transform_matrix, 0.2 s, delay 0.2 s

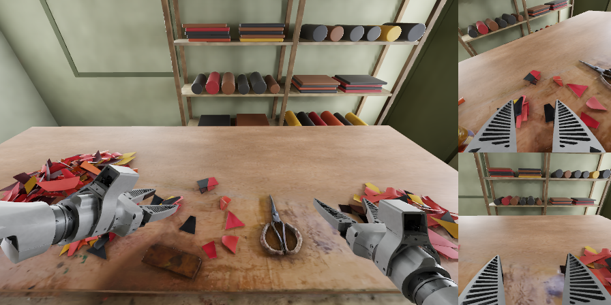R 216 -276 162, 93 -4 -36, -3 -100 3, 119. L 228 213 160, 70 -31 -64, -52 -84 -16, 77. Base. Camera -112 25 568, 81 0 -58, 0 -100 0
right matrix: 0.364 -0.031 0.931 0.216 0.018 -0.999 -0.040 -0.276 0.931 0.031 -0.363 0.162; gripper: 0.119
left matrix: 0.489 -0.516 0.703 0.228 -0.445 -0.841 -0.307 0.213 0.750 -0.163 -0.641 0.160; gripper: 0.077
base: 0.000 0.000 0.000

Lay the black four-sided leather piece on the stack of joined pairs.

left matrix: 0.426 -0.703 0.569 0.233 -0.665 -0.670 -0.330 0.205 0.614 -0.238 -0.753 0.160; gripper: 0.066
